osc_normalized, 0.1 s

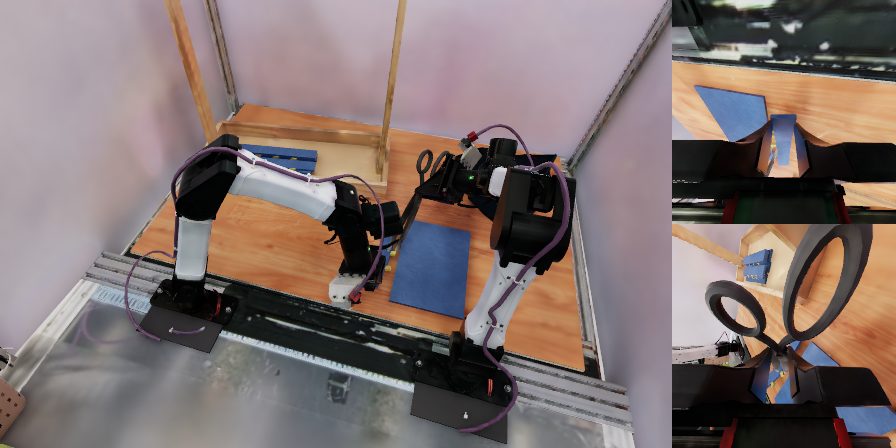R 392 -150 119, 35 84 -41, 38 -53 -76, 25. L 146 -78 48, -18 -28 -94, 0 96 -29, 35. Camera -325 -133 810, 61 18 -77, 28 -96 0

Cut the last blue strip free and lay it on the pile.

[0.000, 0.000, 0.000, 0.000, 0.000, 0.000, 1.00, 0.000, 0.000, 0.000, 0.000, 0.000, 0.000, 0.55]
